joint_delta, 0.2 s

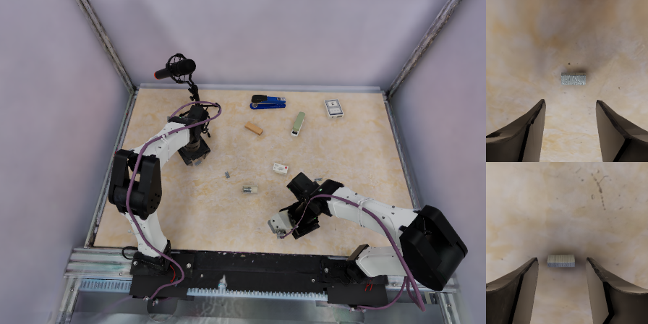R joints 44 80 42 -46 -17 -75, 146 -139 25, -16 29 -94, 87 49 0, 47. L joints -14 109 78 -48 -15 -50, 369 234 48, 24 21 -95, 61 -79 -2, 48. Camera -88 31 913, 46 3 -89, 4 -100 -1

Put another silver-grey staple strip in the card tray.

R500500500500500500501 L511515507521496497501
